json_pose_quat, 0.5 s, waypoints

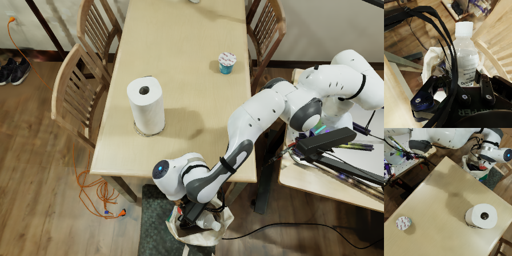R 443 590 40, -46 17 -87, 34 94 1, 58. Camera 436 758 1144, 12 -44 -89, -96 -28 1
{"arm": {"position": [0.443, 0.590, 0.040], "rotation": [0.251, -0.165, -0.953, -0.048], "gripper": 0.058}}

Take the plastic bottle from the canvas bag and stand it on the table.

{"arm": {"position": [0.456, 0.435, 0.164], "rotation": [0.353, -0.352, -0.824, -0.269], "gripper": 0.017}}
